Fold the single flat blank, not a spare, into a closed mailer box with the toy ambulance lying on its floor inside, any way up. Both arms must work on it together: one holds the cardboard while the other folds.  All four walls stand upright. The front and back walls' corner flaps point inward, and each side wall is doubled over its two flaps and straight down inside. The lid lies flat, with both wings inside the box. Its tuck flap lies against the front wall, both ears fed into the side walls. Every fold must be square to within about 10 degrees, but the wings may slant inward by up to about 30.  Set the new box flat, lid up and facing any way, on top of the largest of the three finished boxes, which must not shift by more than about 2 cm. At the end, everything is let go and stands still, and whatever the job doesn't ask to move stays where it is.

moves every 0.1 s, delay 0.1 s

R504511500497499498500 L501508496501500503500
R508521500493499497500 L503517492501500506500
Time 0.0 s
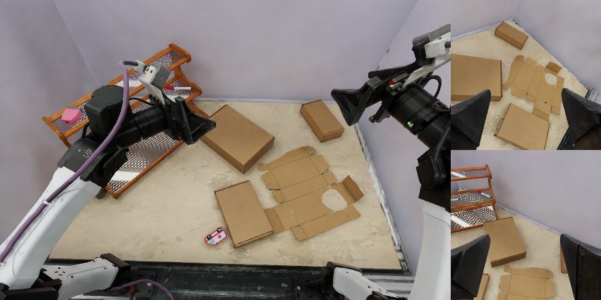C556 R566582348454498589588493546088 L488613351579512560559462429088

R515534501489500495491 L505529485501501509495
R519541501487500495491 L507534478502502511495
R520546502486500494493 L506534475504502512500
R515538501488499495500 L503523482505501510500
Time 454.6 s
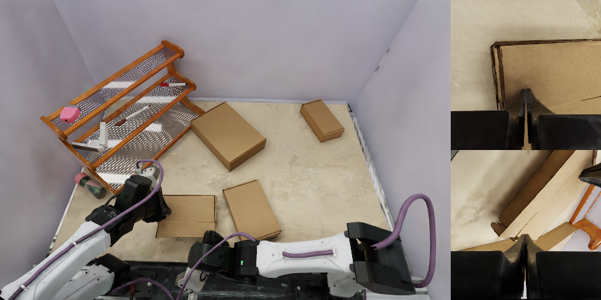C556 R485694304451577541437436543000 L456700326530578555594465499000

R482498509510530512500 L499505495
R484499508510530511500 L499505495
R486500508511531511500 L499504495
R490501508511531509500 L499505495
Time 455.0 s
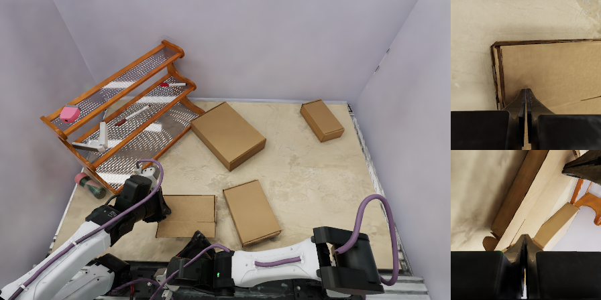C556 R477693305457567560457426552000 L456700326530578555594465499000

R493503507511529507500 L499505495
R497503507510526506500 L499505495
R501503507509522504500 L499505495
R503502507508518503500 L499505495
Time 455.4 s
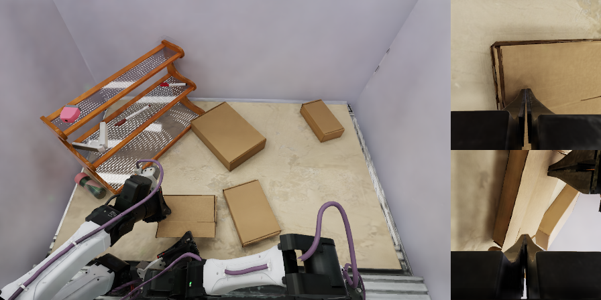C556 R471693306468559574476419554000 L456700326530578555594465499000

R503503506507514501500 L499505495
R502503504507512501500 L499505495
R501504504507510500500 L499505495
R501504503506507499500 L499505495
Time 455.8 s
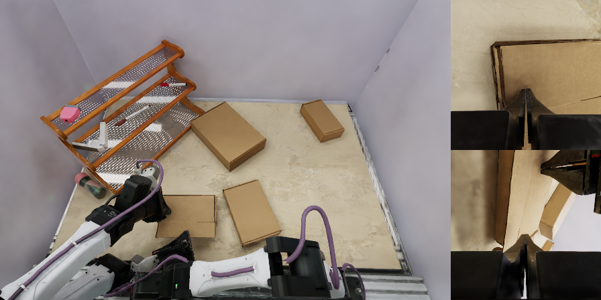C556 R469693306475556579486417554000 L456700326530578555594465499000

R502504503505505498500 L499505495
R504504504504504498500 L499505495
R503503504504503498500 L499505495
R504504504504502498500 L499505495
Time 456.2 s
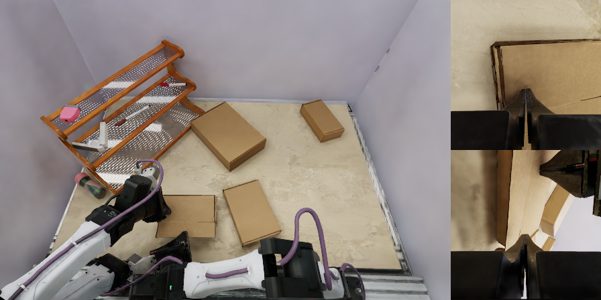C556 R468693306477555580489416554000 L456700326530578555594465499000

R504504504504502497500 L499505495
R504504504504502497500 L499505495
R504504504504502497500 L499505495
R503504503504502498500 L499505495
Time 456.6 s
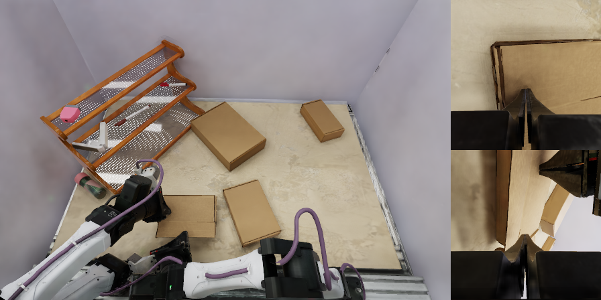C556 R469693306477554581488416553000 L456700326530578555594465499000

R502502503503502499500 L499505495
R501500502 L499505495
R500498501 L499505495
R500498500 L499505495
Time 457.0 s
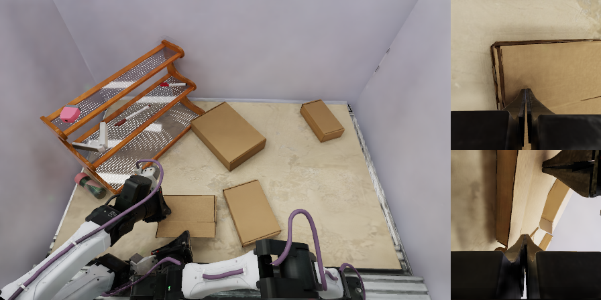C556 R470695307480552583488415551000 L456700326530578555594465499000

L499505495
L499505495
L499505495
R499502500 L499505495
R499504499 L499505495
R499509499 L499505495
R499513499 L499505494
R499518499 L499505495
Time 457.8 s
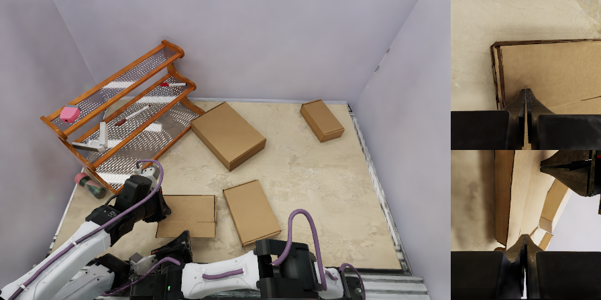C556 R469695307480552583488415550000 L456700326530578555594465499000

R498520499 L499505495
R499522499 L499505495
R500523500 L499505495
R502523501 L499505495
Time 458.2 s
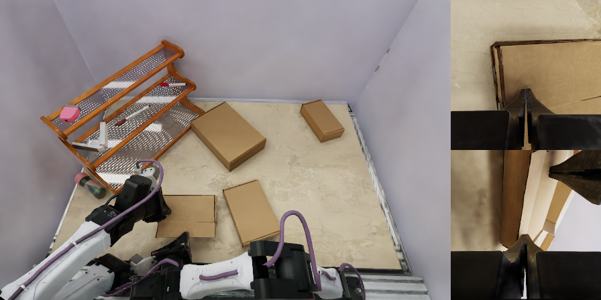C556 R469698307480552583488414550000 L456700326530578555594465499000

R503522502 L499505495
R503518502 L499505495
R504515502 L499505495
R503511502 L499504495497501501500
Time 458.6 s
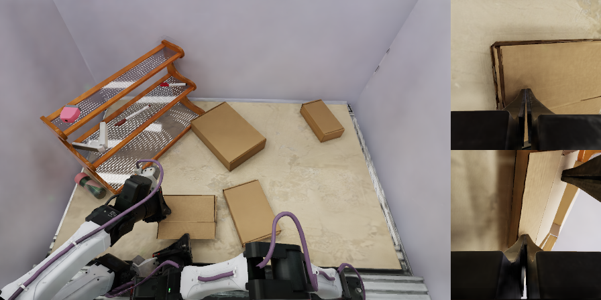C556 R469702307480552583489414551000 L456700326530578555594465499000

R504510502 L499502496497501501500
R504509502 L499499497496501501500
R504509502 L499496498496501501500
R504509502 L499488498496501501500
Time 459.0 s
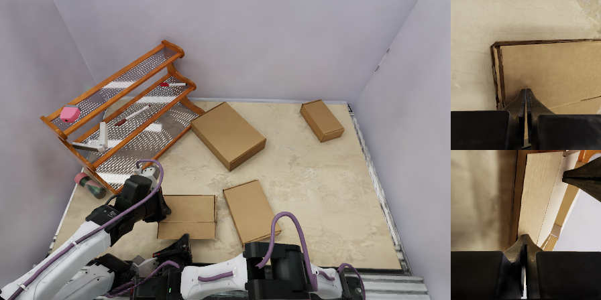C556 R469703307479552583490414551000 L456700327530579554594465499000

R504508502 L498480499497501501500
R502505502 L496478501498501502500
R501503501 L495477503499502502500
L490478513501503504500
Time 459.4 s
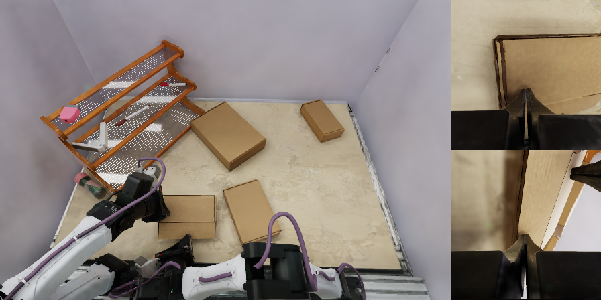C556 R470704307479552583489414550000 L455699325528582549595468501000

L486479520501504505500
L486481521502504505500
L489482520502504504500
L492481518503505503500
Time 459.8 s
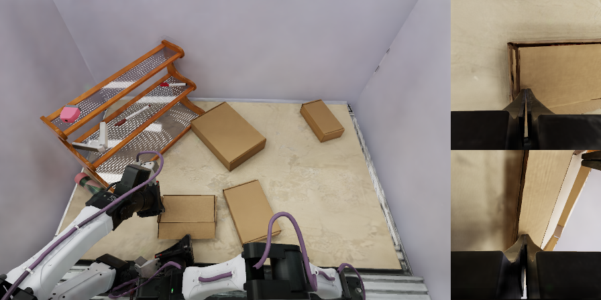C556 R469705307479552583488414550000 L451698328522587545597474502000

L493481518503504503500
L493481518504503502500
L494481517504503502500
L494481516504502501500
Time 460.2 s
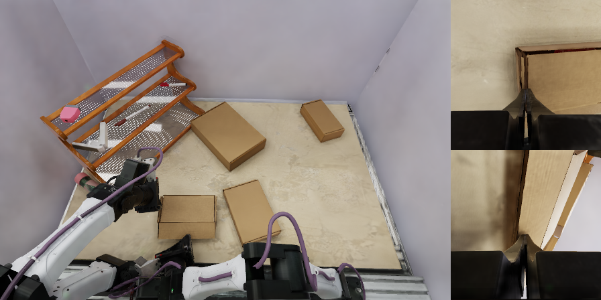C556 R469705307479552583488414550000 L449698330519589542598479501000

L495481517505502501500
L495481518505501500500
L497481516505501500500
L498481515505501499500
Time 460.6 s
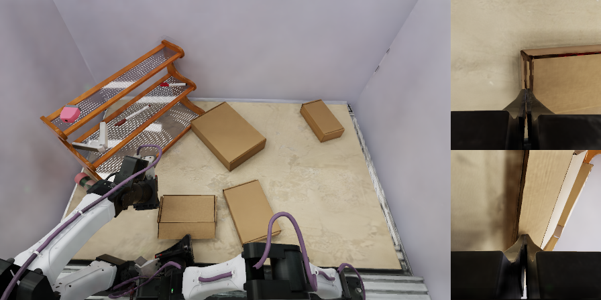C556 R469705307479552583488414550000 L447698331518589542598480501000

L500481513506501499500
L500482512506501499500
L500482512506501499500
L500482512506501499500
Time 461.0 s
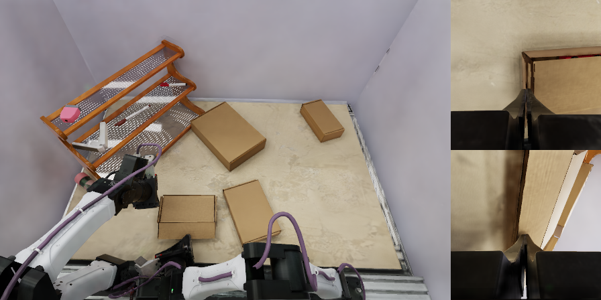C556 R469705307479552583488414550000 L447697332517589541598481501000

L500484511505501499500
L500488508504501499500
L500494503
L501498500
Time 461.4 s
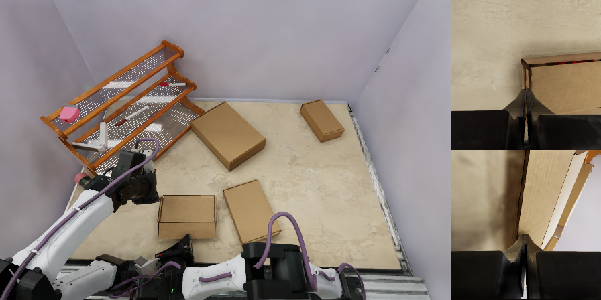C556 R469705307479552583488415550000 L447694335518588545598481499000

hold
hold
hold
hold
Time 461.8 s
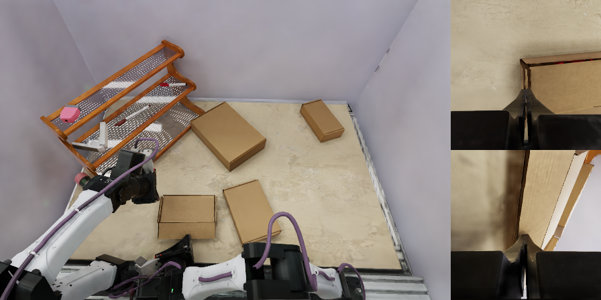C556 R469705307479552583488415551000 L447693335518587546598480499000

R499501501
R498502502
R498506505
R497510507
R497512510
R496512510
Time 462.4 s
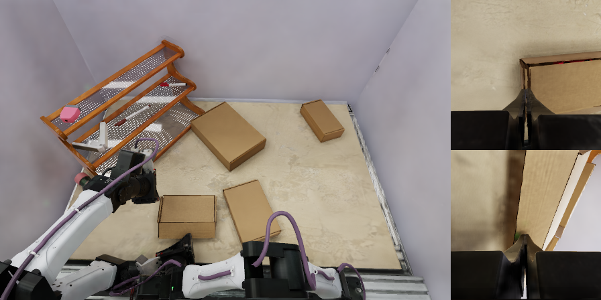C556 R470706309480552583487415551000 L447693335519587545598480498000

R495508507500498502500
R494505506500498503500
R493503506500498503500
R493502507500498503500
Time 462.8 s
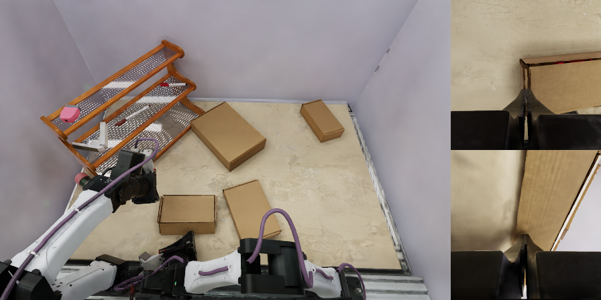C556 R471710311481553583486415551000 L447693335519587545598480498000

R492501507500499503500
R494501506
R495501506
R495501504
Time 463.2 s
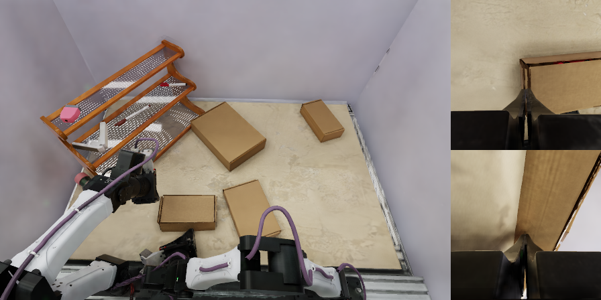C556 R471710314481553583486415551000 L447693335519587545598480498000

R495501502
R494499501
R494498499
R494499499
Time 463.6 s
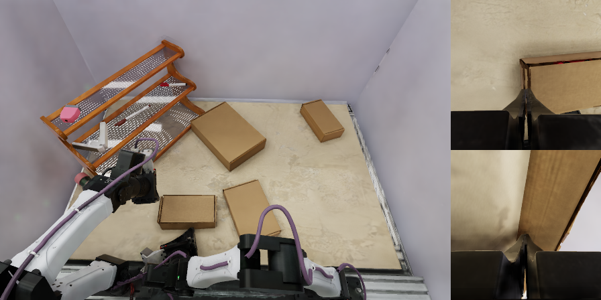C556 R471711315480553583486415551000 L447693335519587545598480498000

R494499499
R495499499
R496499499
R497500499
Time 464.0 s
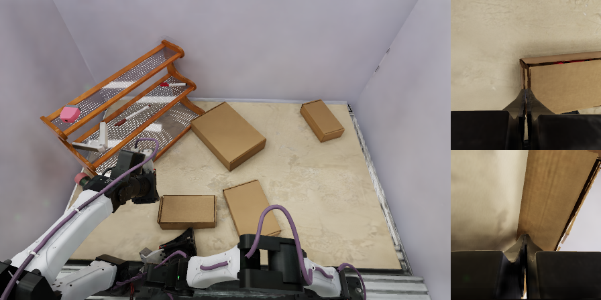C556 R470710315479552583487415551000 L447693335519587545598480498000

hold
hold
hold
hold
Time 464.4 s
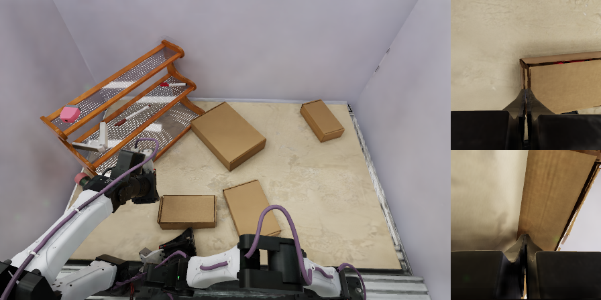C556 R470711315479552583488415551000 L447693335519587545598480498000

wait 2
L500498501502502503500
L500496502504504505500
L503489505507508510500
L505483508511513514500
L507477511514516517500
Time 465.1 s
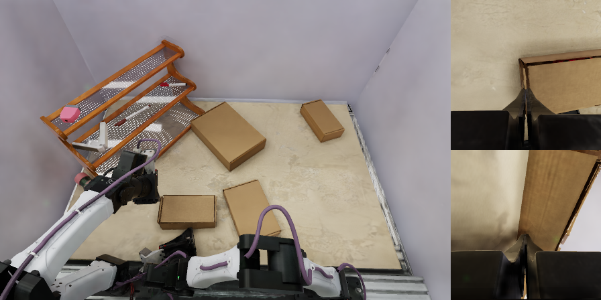C556 R470711315479552583488415551000 L448693335518587546598482496000

L506471515517516517500
L506467518519516517500
L506466519519516518500
L507465522520515518500
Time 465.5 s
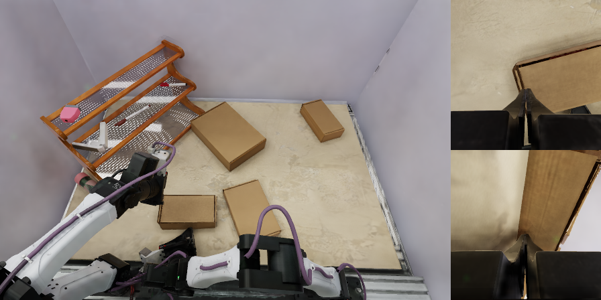C556 R470711315479552583488415551000 L451690335515584551597496477000

L508464526520514518500
L509466534521511520514
L510469542521508521509
L512473548521506523516
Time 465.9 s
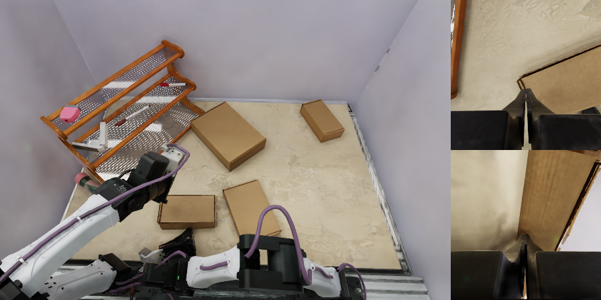C556 R470711315479552583488415551000 L455683338513578561591515462000

L512474551521505523506
L513472553522504523515
L514469554523504523509
L515468554523504523515
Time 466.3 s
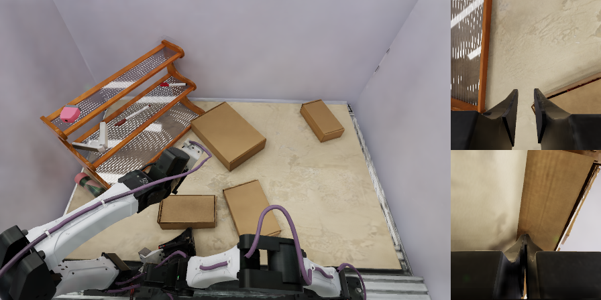C556 R470710315479552583488415551000 L461681350502570572580542457022

L516467552523505522509
L516466551523505522515
L517465551523504522509
L518465551523504522514
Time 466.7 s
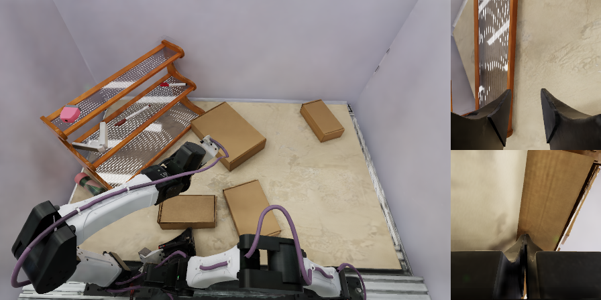C556 R470710315479552583488415551000 L465679361495559581567562459036

L518465550523504522509
L517466548522504521514
L517465547522503521509
L513468548520500520508
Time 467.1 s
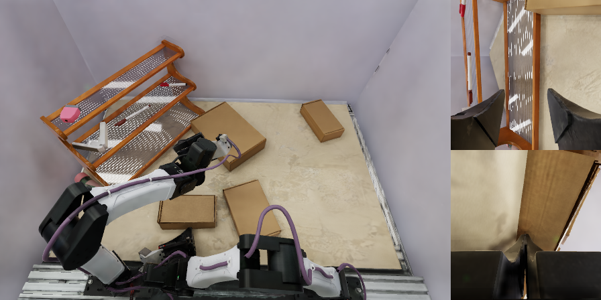C556 R470710315479552583488415551000 L470677373491544589548581465052

L507472550518497520500
L500478551515494520500
L494481552513492519500
L488483551512490518500
